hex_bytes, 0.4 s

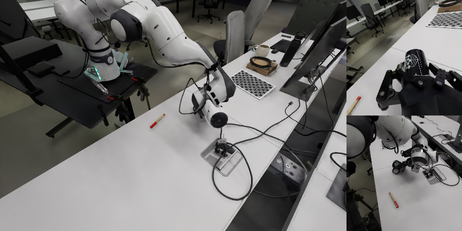R 199 615 669, 6 53 85, 94 24 -22, 87. Camera 681, 0 73 68, 100 0 0

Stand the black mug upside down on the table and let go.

78D7FC8487F48007FB000
